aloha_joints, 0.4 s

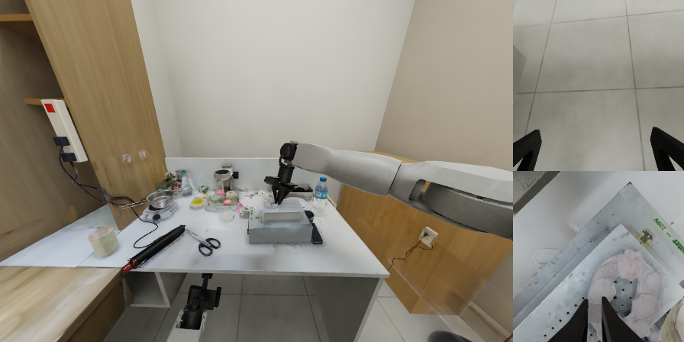R joints -101 -27 95 69 -27 3 94, 669 -31 170, -22 22 -95, 69 72 1, 11. L joints -5 8 1 -97 0 41 1, 598 294 -266, 77 8 -63, -1 -99 -14, 89. Torso joints -555. Base. Camera 145 57 494, 94 0 -34, 0 -100 -1
[-0.093, 0.148, 0.012, -1.692, -0.005, 0.716, 0.017, 0.99, -1.762, -0.464, 1.664, 1.196, -0.479, 0.060, 1.638, 0.12, -0.555, 0.000, 0.000, 0.000]

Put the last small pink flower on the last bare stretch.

[-0.093, 0.148, 0.012, -1.692, -0.005, 0.716, 0.017, 0.99, -1.762, -0.464, 1.664, 1.196, -0.479, 0.062, 1.637, 0.29, -0.555, 0.000, 0.000, 0.000]
